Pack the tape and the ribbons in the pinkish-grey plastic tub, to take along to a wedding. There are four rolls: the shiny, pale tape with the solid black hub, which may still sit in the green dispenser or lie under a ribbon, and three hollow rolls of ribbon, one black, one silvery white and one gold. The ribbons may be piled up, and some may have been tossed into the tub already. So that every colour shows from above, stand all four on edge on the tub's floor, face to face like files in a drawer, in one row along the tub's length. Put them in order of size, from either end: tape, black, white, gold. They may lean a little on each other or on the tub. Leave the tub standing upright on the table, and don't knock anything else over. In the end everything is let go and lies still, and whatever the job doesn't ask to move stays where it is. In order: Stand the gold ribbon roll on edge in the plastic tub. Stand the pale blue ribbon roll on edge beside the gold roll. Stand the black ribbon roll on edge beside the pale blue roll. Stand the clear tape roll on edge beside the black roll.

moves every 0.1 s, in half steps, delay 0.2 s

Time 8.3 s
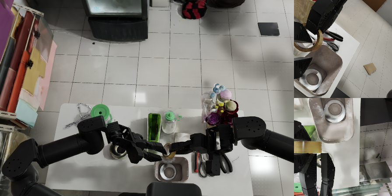C566 R521757304439579499422439514024e631681265 L508760301571569489440552440030e387706275

R577464488499498453490 L561534466519510564500
R592456487494494449490 L572542457520512566500
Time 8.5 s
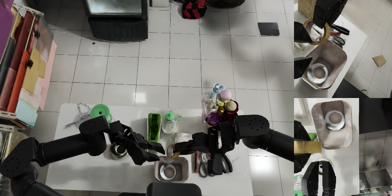C566 R527755302449586497415450515024e631678263 L510761299557582492430543443030e394701283

R601454487490492445490 L564544463520510566500
R597468496484492455490 L549534473516508553500
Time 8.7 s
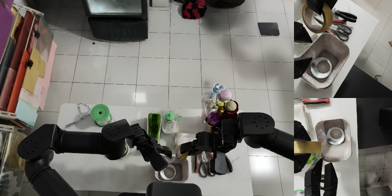C566 R537751300466594494406467514024e630674263 L517766295535594496419528448030e412695297

R588484496477490464490 L539526485513506538500
R573498499482494473490 L519514497507502519500
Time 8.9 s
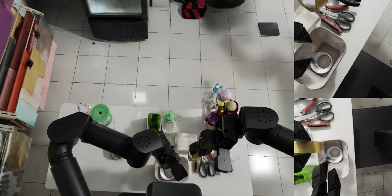C566 R547747299484598488402485512024e628670264 L523770290515599501413514453030e433690306

R555502497489494479490 L505504502503500505500
R529502494495496487490 L497500508
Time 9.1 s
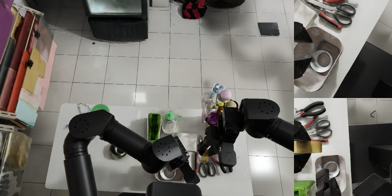C566 R555746299494598480401496510024e626668265 L526772289507600503411508455030e443688307

R508502498 L498498505
L498498505
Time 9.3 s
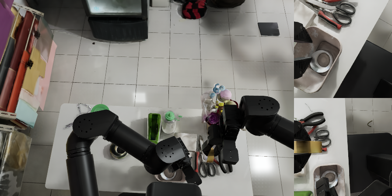C566 R559746298499598479400501509024e626668266 L526772290507600504412508454030e444687308

L499498503
hold
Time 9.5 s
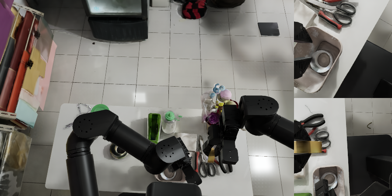C566 R559746298500598478400501508024e626667266 L525772290507600504412508454030e444687308

hold
hold
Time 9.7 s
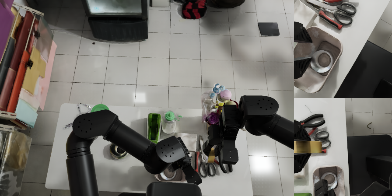C566 R559746298500598478400502508024e625667266 L525772290507600504412508454030e444688308

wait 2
L500532500
L501562502
L499592498
L498600496
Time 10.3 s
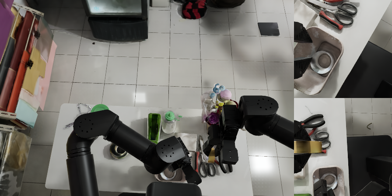C566 R559746298500598478400502508024e625667266 L526778291507600505412508453030e445690308

L496604493
Re494484496 L499598494
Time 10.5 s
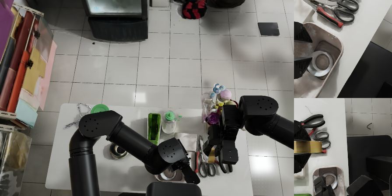C566 R559746298500598478400502508024e625667266 L526787291507600505412509453030e446695309

Re492482497 L500584496e511564499
L500570496e505560497
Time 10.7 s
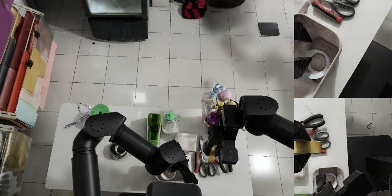C566 R559747298500598478400502508024e625666266 L526797291507600505412508453030e448700309

L498558492
L501550493
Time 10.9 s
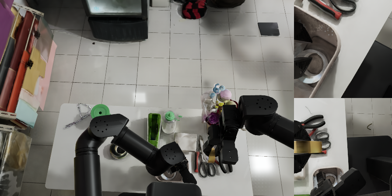C566 R559747298501598478400503508024e625665266 L526804291507600505412508453030e449706309

L502528495
L502512495
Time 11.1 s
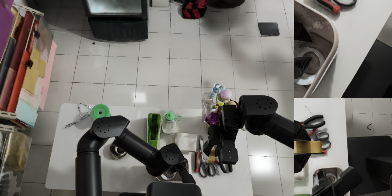C566 R559746298501598478400502508024e625665266 L526809291507600504412508453030e449709308

L504502498500500500470
L504502498500500500470
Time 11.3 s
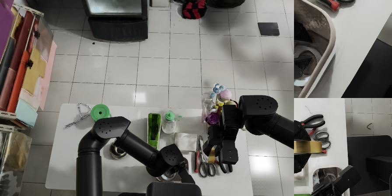C566 R559747298500598478400502508024e624665266 L525810291506600504412507453030e449710308

Re495486498 L503502496500500500478e492520497
Re494484496 L501504497500500500489e489524497
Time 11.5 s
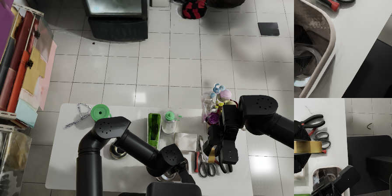C566 R559747298500598478400502508024e624665266 L526810291506600504412507453012e449711308

L501478497497500499489
L501452497499500498489
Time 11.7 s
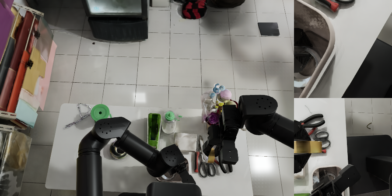C566 R559747298500598478400502508024e624664266 L526810291506600504412507453012e449712308

L504416498
L504396498
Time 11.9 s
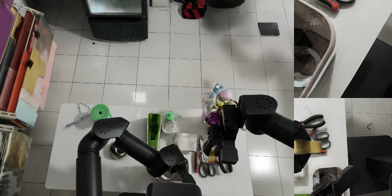C566 R559746298500598478400502508024e624663266 L526806291506600503412507453012e448710308

L506384504
L506380504
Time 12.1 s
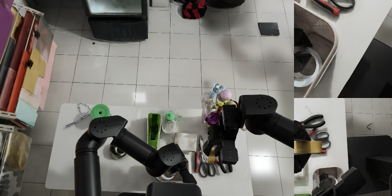C566 R559747298500598478400502508024e624663266 L525796290506600503412507453012e446705308

R473506496491504500490 L492392520491492487490e431478492
R446514491482510500490 L481404537479482477490e384510480
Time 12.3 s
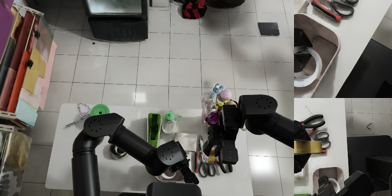C566 R559747298500598478400502508024e623663267 L525785290506600503412506453012e443701308

R416528485479512497490 L461434556464470464490
R395536479479512497490 L457454565457464455490
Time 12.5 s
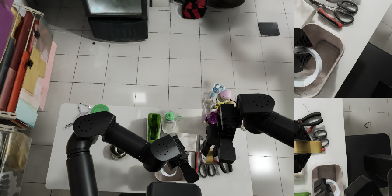C566 R553747297499596472401502512024e619662270 L523775294513599496416509447012e433701306

R388544470495502498490 L445468577454458454490
R388550465508496498490 L449466576456460453490
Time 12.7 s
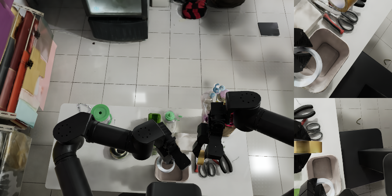C566 R543751295497594465402504517024e612660277 L518770300530594484424512436012e417706301

R397552465522484500490 L450466577457460455490
R403556473531476500490 L449468576456460457490
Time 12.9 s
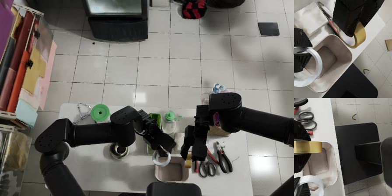C566 R531756293497595468402503517024e604658282 L513766307548584474436513424012e405712293

R427546479527478500490 L459478561465470466490
R447534484521480501490e446498521 L466486549477476476490
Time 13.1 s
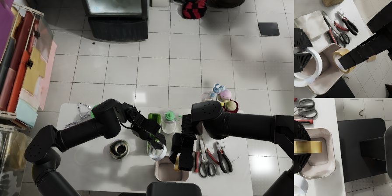C566 R521761291498598479401501511024e595655285 L508761314564570469449509415012e399715287

R474518493512490501490e478506514 L484492522487488488490
R491506491 L494500510496496497490
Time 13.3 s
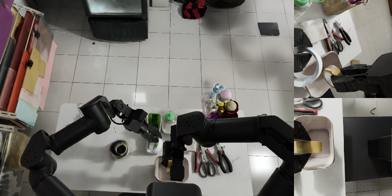C566 R515765290500599487400500504024e590654287 L505760319572561468457505410012e396717283

hold
hold
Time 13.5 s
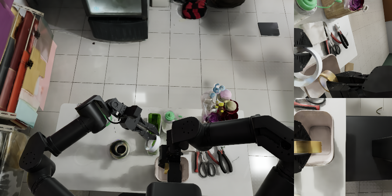C566 R514766289500599488400500503024e588654288 L504760321574560469459504409012e395718283

hold
hold
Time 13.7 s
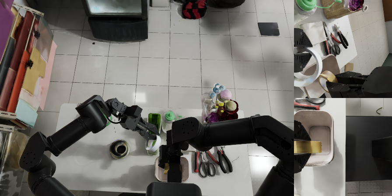C566 R514766289500599488400500503024e588655288 L504760320574560469459504409012e396718283

R499528498
R501556497
R509582491
R509594491
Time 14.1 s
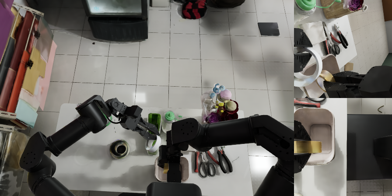C566 R513771289499599489400499503024e587657290 L504760320574560469458504409012e396718283

R509592491e488566538
R507584492e493570535
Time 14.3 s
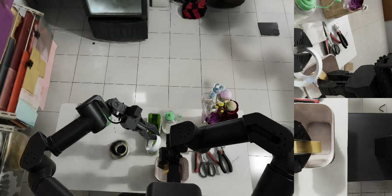C566 R514780289499599489400499502024e585661293 L504760320574560469458504409012e396718283

R503570492
R502562495
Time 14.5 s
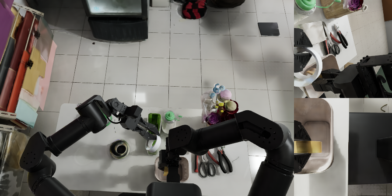C566 R514788289499599489400499502024e584667296 L504760320574560469458504409012e396718283

R503554496
R504550498e504552516
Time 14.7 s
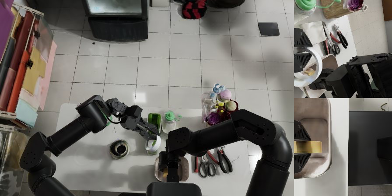C566 R514794289499599489400499502024e582672298 L504760320574560469458504409012e396718283

R504528498e509540509
R500510496
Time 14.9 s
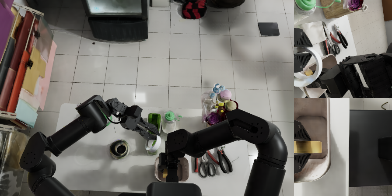C566 R515799289500599489400500502024e582676300 L504760320574560469458504409012e396718283

R500500500500498500514
R502500499500498500507
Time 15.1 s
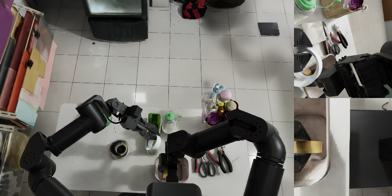C566 R515800288499599488400500502024e583678300 L504760320574560469458504409012e396718283

R502474504500500500505
R502446508e529484487
